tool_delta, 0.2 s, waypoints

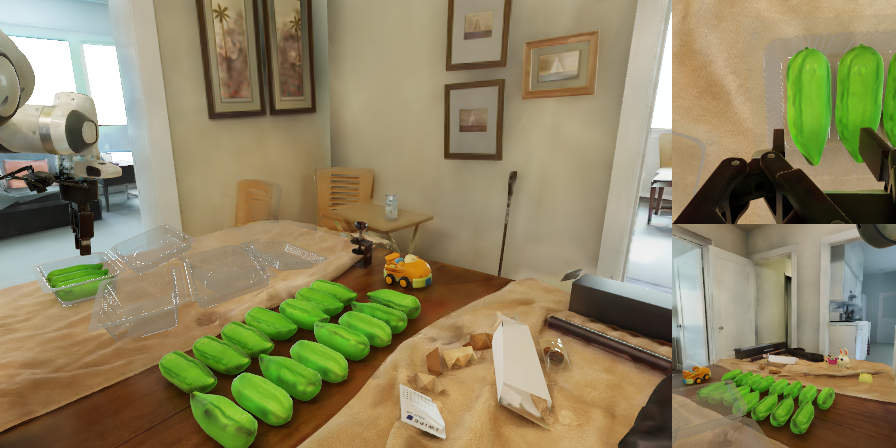R -597 308 938, -8 99 -8, -64 1 77, 59. Camera 435, 0 27 96, 100 2 0

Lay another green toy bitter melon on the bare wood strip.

R498497550499499500487
